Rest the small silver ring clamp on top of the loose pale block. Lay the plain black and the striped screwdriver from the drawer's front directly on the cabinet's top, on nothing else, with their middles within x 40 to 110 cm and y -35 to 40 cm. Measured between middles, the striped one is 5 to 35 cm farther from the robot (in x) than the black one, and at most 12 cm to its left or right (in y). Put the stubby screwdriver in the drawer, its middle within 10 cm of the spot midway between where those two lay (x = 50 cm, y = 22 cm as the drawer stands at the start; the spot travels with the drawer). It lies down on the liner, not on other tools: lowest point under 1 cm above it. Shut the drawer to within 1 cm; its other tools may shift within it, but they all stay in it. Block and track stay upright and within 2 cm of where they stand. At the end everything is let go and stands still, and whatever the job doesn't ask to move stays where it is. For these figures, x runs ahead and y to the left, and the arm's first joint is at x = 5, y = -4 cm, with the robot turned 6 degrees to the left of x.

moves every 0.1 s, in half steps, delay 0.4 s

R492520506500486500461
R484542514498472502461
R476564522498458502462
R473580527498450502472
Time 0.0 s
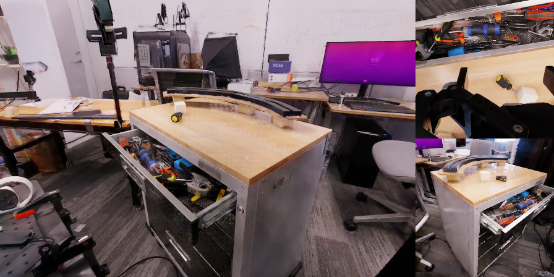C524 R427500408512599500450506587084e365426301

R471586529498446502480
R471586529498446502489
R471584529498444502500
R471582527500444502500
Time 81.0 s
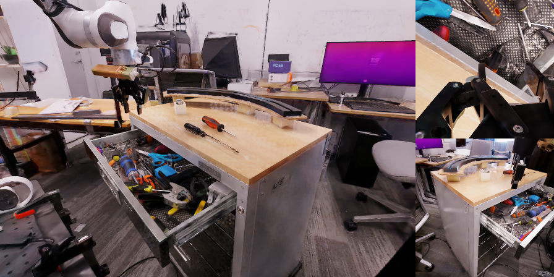C524 R424557438499600503403498522047e393435336

R434498479506522500500
R432498477508524500500
R421500474508528498500
R436496485508522500500
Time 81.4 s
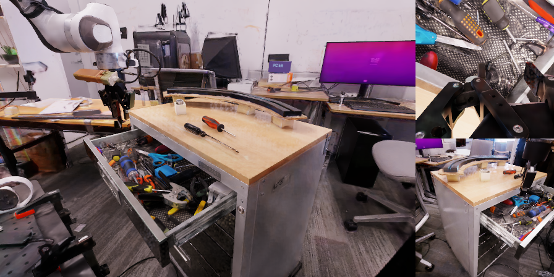C524 R413560430500600503406499534047e387431331

R434500483508522500500
R432502483508524500500
R424510478508526500500
R436504489506520500500
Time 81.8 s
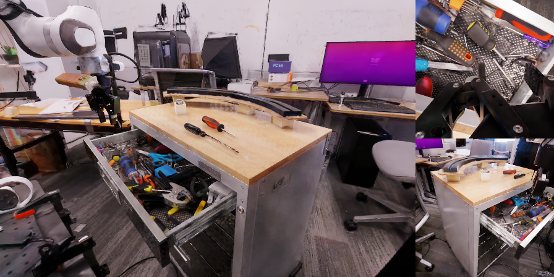C524 R403562424502600503410500544047e383429327

R436514491508522500500
R438524493508528500500
R432536491508532500500
R446528499506524498500
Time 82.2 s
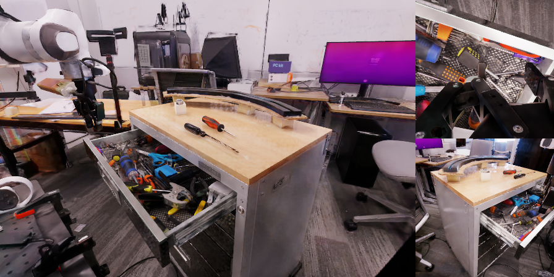C524 R394565417503600503415501553047e379428323

R452540507506524498500
R458554517506526500500
R458564521506528502500
R465574529506522502500
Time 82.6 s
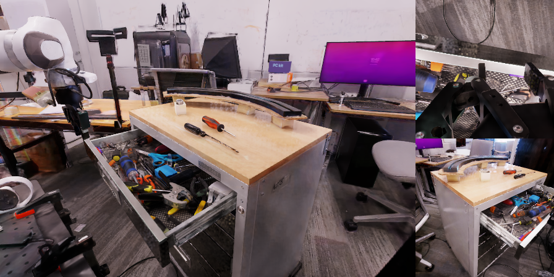C524 R387570412504600503421501562047e377428322

R475578535508518502500
R497568550510512500500
R517558564510508498500
R534538579510506498500
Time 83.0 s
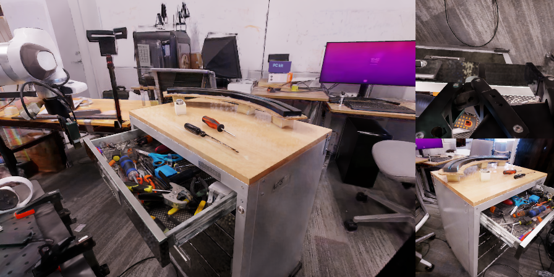C524 R381578408508600504430503572047e378429326

R542522591510504496500
R550512597510504496500
R552508599510502494500
R560508601512502494500
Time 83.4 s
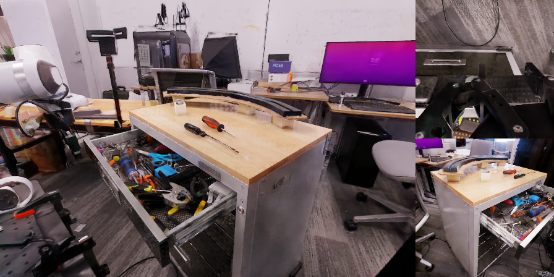C524 R382587408510599506434502575047e383432335

R574504613514502492500
R591502624514502490500
R599502630516502490500
R605502634516500488500
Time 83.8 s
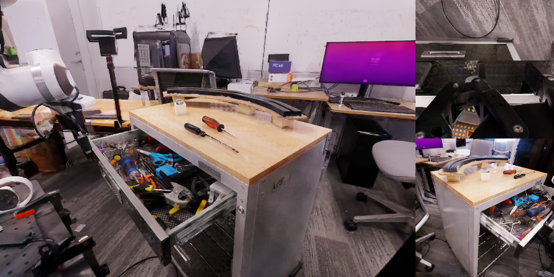C524 R388589413513599508435502576047e386435340

R605504634516500488500
R603504632516500488500
R601504630514500488500
R599504626514500488500
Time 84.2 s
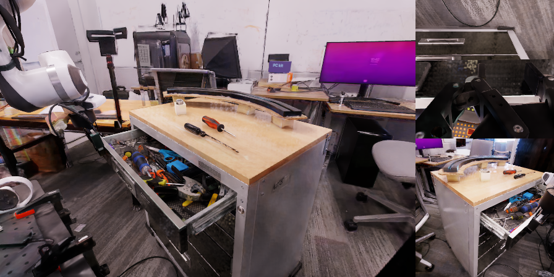C524 R395589420516598511435502576047e387437343

R595506624514500490500
R590506618512498492500
R586506614510498494500
R568506597508498496500
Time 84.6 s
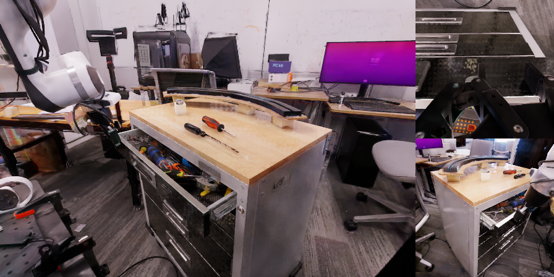C524 R408589431521597516436501576047e391441348

R564506591506498496500
R558506585
R554506581
R547506573
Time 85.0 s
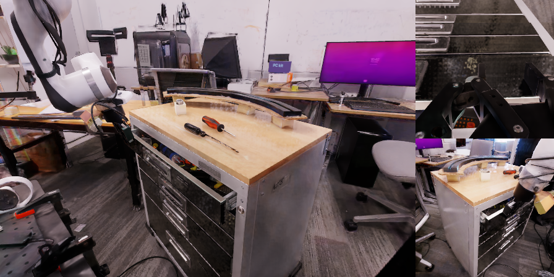C524 R417589439523595518436501576047e394444352

R545506569
R543504565
R541504563
R541504563
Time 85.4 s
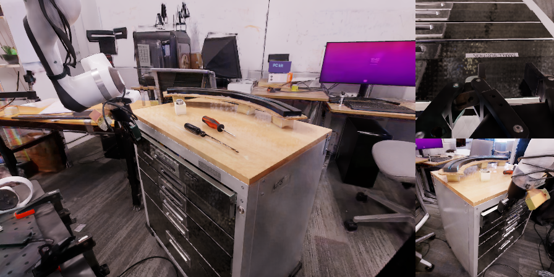C524 R422589444524595520435500576047e396447354

R541504563
R541504563
R539504561
R539504559
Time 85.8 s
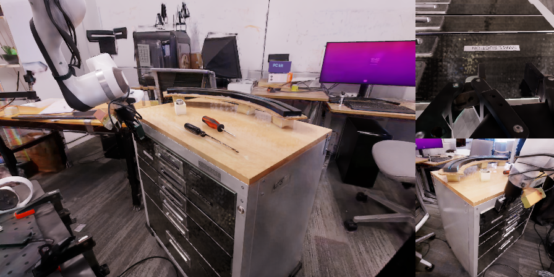C524 R425589447524595520435500576047e397448355

R539502559
R539502559
R541500557
R541500557
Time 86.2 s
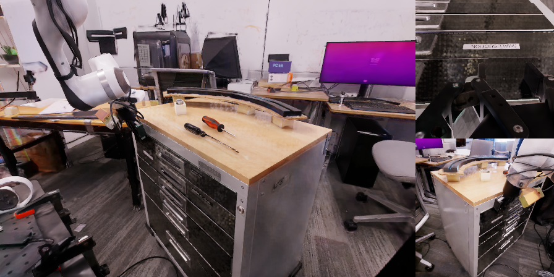C524 R425590448523595519435500576047e398449355

R541500557
R541500557
R527498543
R513494528
R492488506
R474482485
R465480475
R453454461504502498538
R447428455504502498538
R453402461504502498535
R457384467504502498527
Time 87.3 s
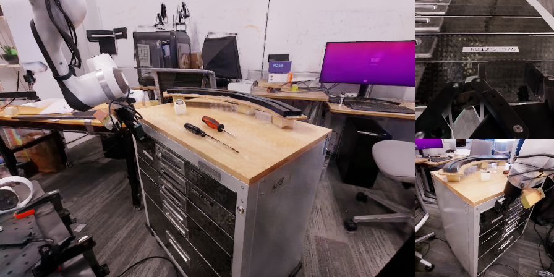C524 R423590446523595519435501576047e397448354

R469392475502504498519
R480408478500502496511
R492440486
R500468494
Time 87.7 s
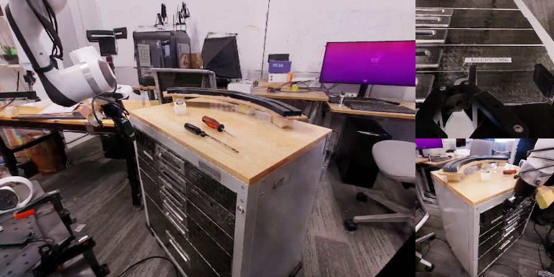C524 R415582440523595521434500575069e392441347

R504486502
R506494508
R506494512
R506492516
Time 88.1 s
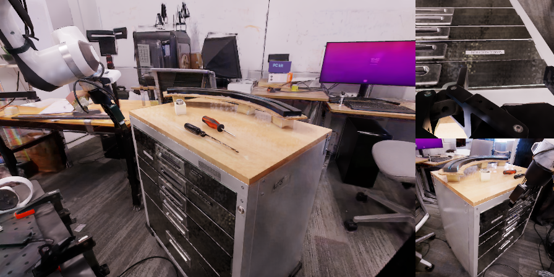C524 R411571436524594522435499576084e387434337

R506492516
R504492516
R504494514
R502498510
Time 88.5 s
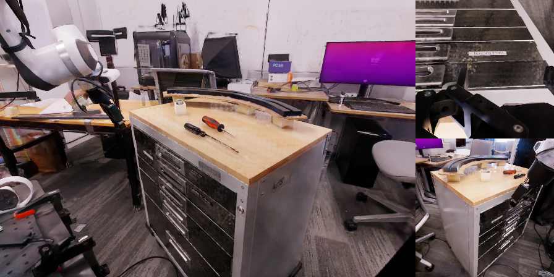C524 R411570434525595522435499576084e387433335

R502502506
R500504502
R500506502
R500506502
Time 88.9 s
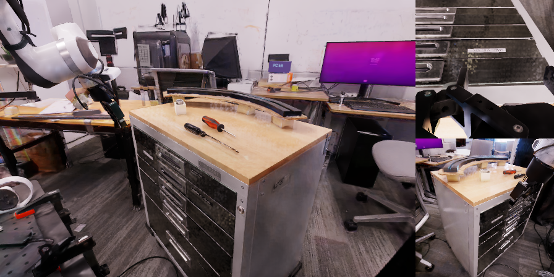C524 R412568436525595521435500576084e387433336

R500506502
R500504502
hold
hold
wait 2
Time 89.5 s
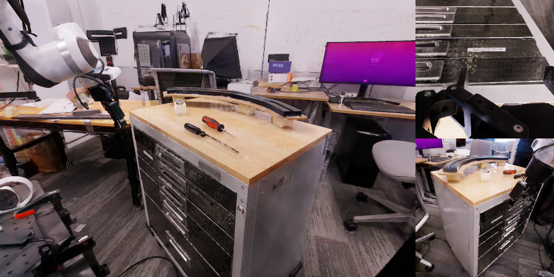C524 R412568436525595521435500576084e387433336

hold
hold
hold
hold
